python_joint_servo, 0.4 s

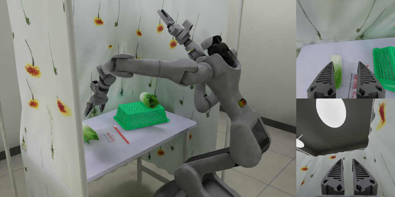R joints -39 6 -6 -170 -3 -47 7, 438 -175 741, 71 11 70, 16 -99 0, 40. L joints -62 56 124 -97 -122 36 26, 667 228 149, 53 -13 -84, -26 -97 -1, 98. Camera -590 1395 857, 55 -76 -34, -81 -58 0
right.servo_j([-0.682, 0.107, -0.111, -2.969, -0.056, -0.824, 0.122])
right.gripper.move(0.040)
left.servo_j([-1.086, 0.977, 2.173, -1.695, -2.138, 0.634, 0.448])
left.gripper.move(0.098)

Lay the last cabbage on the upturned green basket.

left.servo_j([-1.032, 1.037, 2.163, -1.599, -2.033, 0.656, 0.338])
left.gripper.move(0.100)
